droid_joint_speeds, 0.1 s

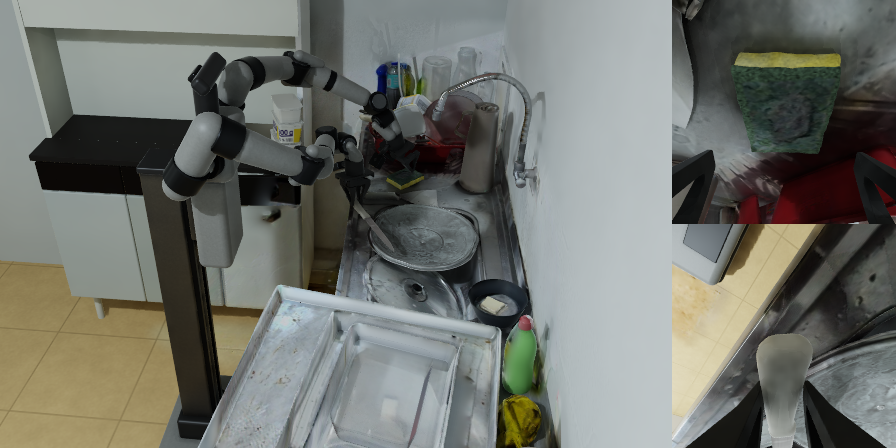R joints -56 -27 -86 -70 -37 57 -92, 338 236 79, 8 -19 -98, 82 58 -5, 25. L joints -62 59 -73 -62 -48 -28 -37, 467 494 74, 26 28 -93, -72 69 1, 89. Camera 496 -1528 1208, -10 82 -56, 99 12 0

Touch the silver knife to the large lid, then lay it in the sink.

[-0.09, 0.36, 0.26, -0.27, 0.03, -0.85, 0.13, 1.00, 0.00, 0.01, -0.01, -0.02, -0.02, 0.02, 0.01, 0.01]
